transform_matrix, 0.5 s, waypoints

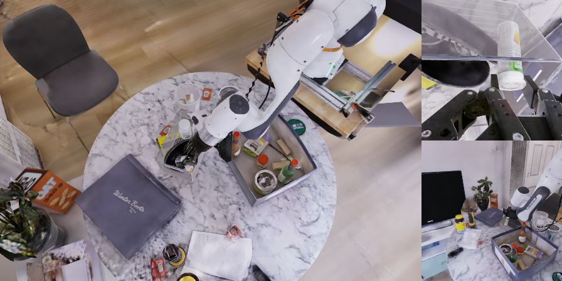R 745 -45 125, 49 -25 -84, 73 65 23, 34. Camera 953 323 1073, -31 -34 -89, -73 68 0
matrix: -0.487 0.725 0.487 0.745 0.719 0.649 -0.248 -0.045 -0.496 0.229 -0.837 0.125; gripper: 0.034

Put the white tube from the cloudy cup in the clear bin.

matrix: -0.469 0.734 0.491 0.753 0.734 0.633 -0.245 -0.045 -0.491 0.245 -0.836 0.107; gripper: 0.000
